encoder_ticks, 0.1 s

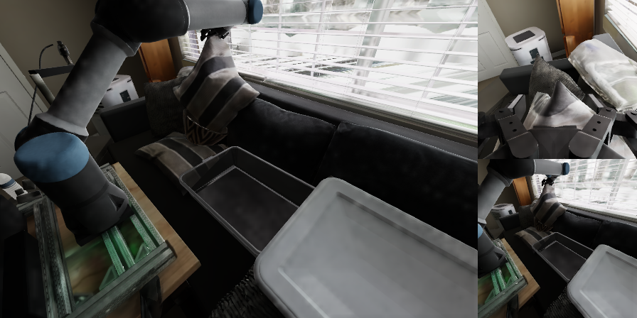R joints -174 -39 41 -96 -29 -72, 787 442 650, -7 88 -48, 98 -4 -20, 75. Camera 67 -539 782, 52 59 -62, 71 -70 -6
74,1608,2510,958,1723,1227,75

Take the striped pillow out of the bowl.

60,1589,2506,1088,1738,1103,70
